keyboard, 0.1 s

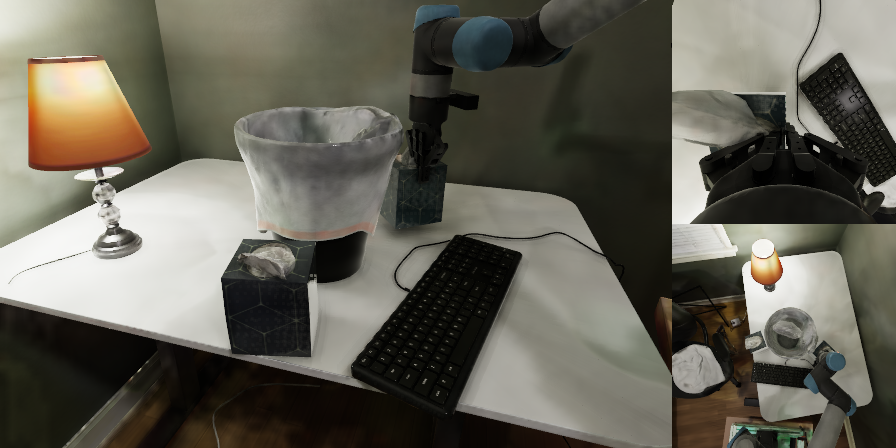R 178 282 806, 1 100 0, 32 0 -95, 6. Camera 433, 0 44 90, 100 0 0

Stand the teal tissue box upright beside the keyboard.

> f1 x6
